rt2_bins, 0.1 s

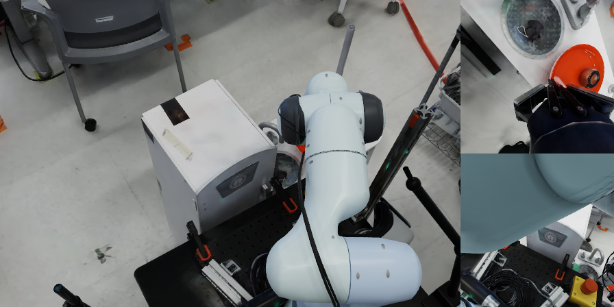R 474 -400 -329, 32 -1 -95, 82 -49 29, 4. Camera -154 296 1068, 48 -26 -84, -47 -88 0

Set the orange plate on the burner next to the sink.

0 128 128 128 128 128 128 254
